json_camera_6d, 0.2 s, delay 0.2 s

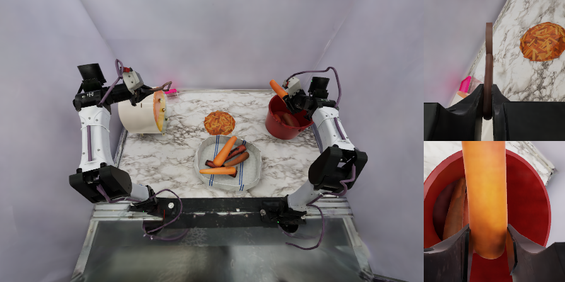R 392 -184 834, -15 -37 92, 76 -64 -13, 37. L -245 -202 671, 78 -38 50, 45 89 -2, 10. Camera 853, 0 -49 -87
{"right": {"position": [0.392, -0.184, 0.834], "rotation": [-0.636, -0.675, -0.374, 0.757, -0.640, -0.132], "gripper": 0.037}, "left": {"position": [-0.245, -0.202, 0.671], "rotation": [0.438, -0.235, -0.868, 0.448, 0.894, -0.015], "gripper": 0.010}}

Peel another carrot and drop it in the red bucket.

{"right": {"position": [0.471, -0.139, 0.856], "rotation": [-0.342, -0.939, -0.041, 0.940, -0.342, 0.005], "gripper": 0.000}, "left": {"position": [-0.240, -0.164, 0.668], "rotation": [0.276, -0.532, -0.801, 0.430, 0.813, -0.393], "gripper": 0.000}}
